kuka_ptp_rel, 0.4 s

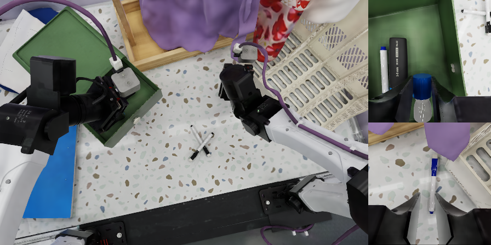R joints 26 91 45 3 27 29, 375 -186 61, 78 -12 -62, -21 -97 -8, 24. L joints -21 90 82 -55 26 38, 314 125 184, 23 -56 -80, -91 -41 2, 26. Camera 147 -4 758, 18 -3 -98, -21 -98 0

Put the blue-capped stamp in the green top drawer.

R: PTP_REL {A1 0.43, A2 -0.22, A3 -0.19, A4 0.21, A5 0.25, A6 0.22}
R: GRIP(25.0)
L: PTP_REL {A1 0.09, A2 -0.32, A3 -0.55, A4 0.56, A5 0.16, A6 -0.12}
L: GRIP(0.0)
